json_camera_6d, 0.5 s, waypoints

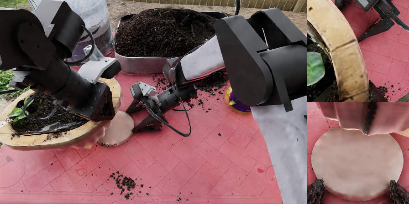R -60 54 579, -86 50 12, -32 -71 63, 70. L -106 24 439, 35 43 83, 85 22 -47, 30. Camera 470, -1 -69 -73
{"right": {"position": [-0.060, 0.054, 0.579], "rotation": [-0.397, -0.504, -0.767, -0.323, -0.706, 0.631], "gripper": 0.070}, "left": {"position": [-0.106, 0.024, 0.439], "rotation": [0.385, -0.877, 0.288, 0.854, 0.220, -0.472], "gripper": 0.030}}

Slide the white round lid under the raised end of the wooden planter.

{"right": {"position": [-0.056, 0.050, 0.573], "rotation": [-0.387, -0.497, -0.777, -0.346, -0.702, 0.622], "gripper": 0.070}, "left": {"position": [-0.104, 0.030, 0.446], "rotation": [0.393, -0.875, 0.284, 0.851, 0.229, -0.472], "gripper": 0.026}}
